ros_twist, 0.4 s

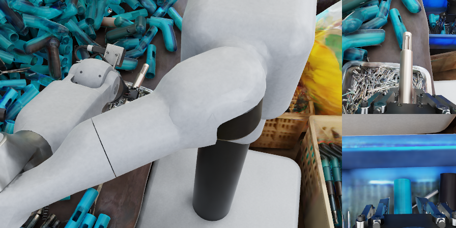R 5 -453 -273, 2 24 -97, 100 -7 0, 41. L 255 -70 78, -5 -55 -83, -100 10 0, 21. Camera -6 581 992, 13 -55 -82, -97 -23 0

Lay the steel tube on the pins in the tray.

right_twist: {linear: {x: 0.001, y: 0.005, z: -0.001}, angular: {x: 0.01, y: 0.00, z: -0.01}}
right_gripper: {position: 0.042}
left_twist: {linear: {x: 0.000, y: 0.000, z: 0.000}, angular: {x: 0.00, y: 0.00, z: 0.00}}
left_gripper: {position: 0.000}
